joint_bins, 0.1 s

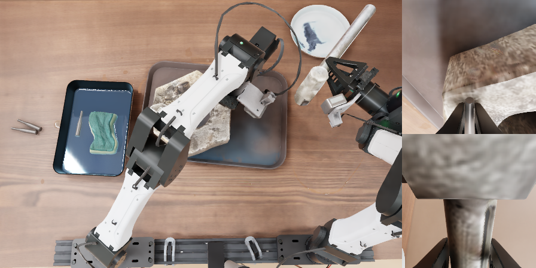R joints -25 102 39 65 -70 -89, 406 -264 218, 70 71 1, -1 -1 100, 31. L joints -40 138 128 -77 -9 82, 385 -36 99, 13 8 -99, -85 52 -7, 8. Camera 28 40 913, 30 -1 -95, -2 -100 1

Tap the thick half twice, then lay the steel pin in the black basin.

128 128 128 128 128 128 0 129 123 127 129 128 129 0
